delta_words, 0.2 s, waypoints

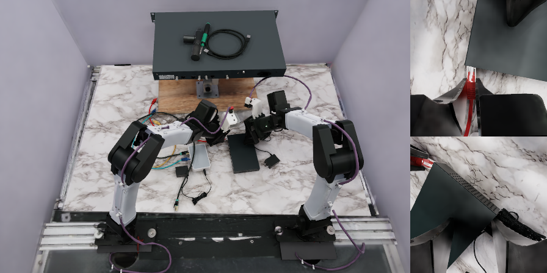R 180 930 515, -60 77 23, 67 33 67, 50. L 69 932 515, 71 66 26, 34 1 -94, 12. Camera 965, 0 87 49, 100 0 0

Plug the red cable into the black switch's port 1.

R right 0 open 1 L right 5 down 1 near 4 cw 2 tipright 1 close 12
